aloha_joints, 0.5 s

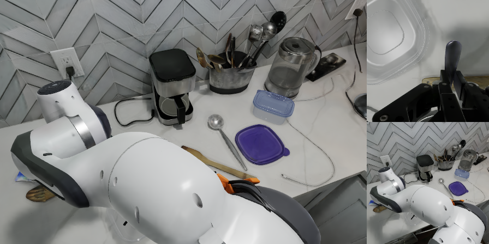R joints 16 9 18 -108 3 110 41, 457 326 105, -18 2 -98, 16 99 -1, 14. Camera 99 126 801, 61 -12 -78, -18 -98 1
[0.282, 0.153, 0.309, -1.890, 0.059, 1.920, 0.723, 0.16]

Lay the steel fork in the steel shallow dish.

[0.274, 0.321, 0.273, -1.781, 0.015, 1.978, 0.688, 0.00]
